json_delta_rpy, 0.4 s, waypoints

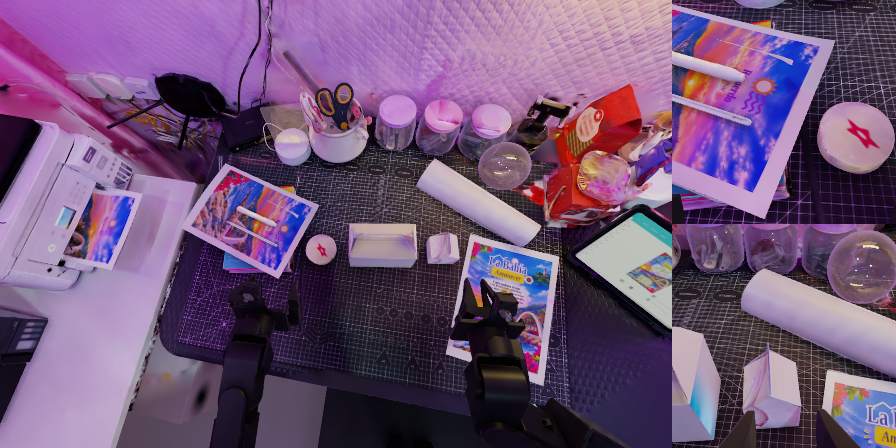R 347 8 215, 91 8 -42, 9 -100 -1, 25. L 308 393 139, 86 4 -51, 4 -100 0, 90. Camera 232 195 828, 30 12 -94, 15 -99 -8

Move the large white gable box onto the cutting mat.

{"done": true}
